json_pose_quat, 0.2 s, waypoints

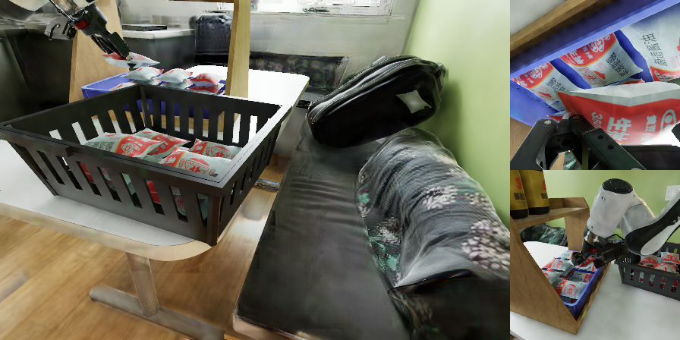R 647 322 175, 54 -3 -84, 1 100 -2, 71. Camera 248 -528 323, 67 54 -51, 65 -76 4
{"arm": {"position": [0.647, 0.322, 0.175], "rotation": [0.281, 0.003, 0.959, -0.012], "gripper": 0.071}}

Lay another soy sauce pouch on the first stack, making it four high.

{"arm": {"position": [0.694, 0.404, 0.168], "rotation": [0.310, -0.134, 0.940, 0.047], "gripper": 0.032}}
